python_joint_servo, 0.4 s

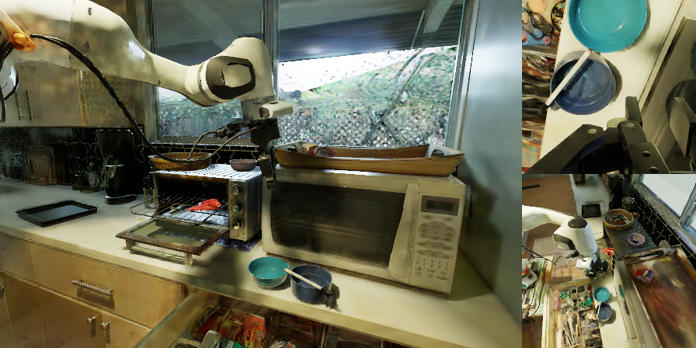R joints -11 14 -16 -86 4 112 42, 628 -293 287, 17 -9 -98, 93 35 12, 27. Camera 37 -594 433, 86 48 -18, 49 -87 0
arm.servo_j([-0.198, 0.246, -0.279, -1.498, 0.072, 1.957, 0.727])
arm.gripper.move(0.027)

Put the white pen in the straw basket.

arm.servo_j([-0.228, 0.395, -0.315, -1.406, 0.086, 1.899, 0.940])
